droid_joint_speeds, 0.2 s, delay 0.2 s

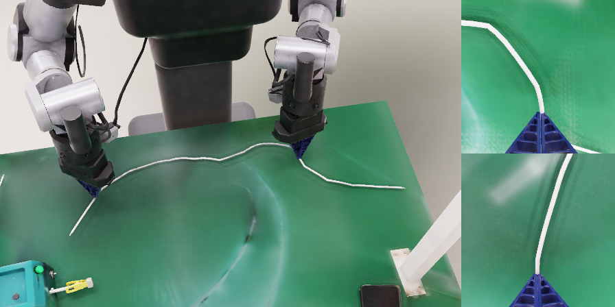R joints 6 -26 3 -137 -23 109 143, 222 -277 44, 6 0 -100, 57 82 4, 3. L joints 16 16 -20 -145 3 102 -129, 197 188 39, 19 -3 -98, -29 95 -8, 3. Camera 804 -78 1123, -50 9 -86, 17 99 0

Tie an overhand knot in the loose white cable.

[-0.32, -0.24, 0.18, 0.16, -0.25, 0.00, -0.27, 1.00, -0.47, 0.31, -0.09, 0.11, 0.54, 0.08, 0.50, 1.00]
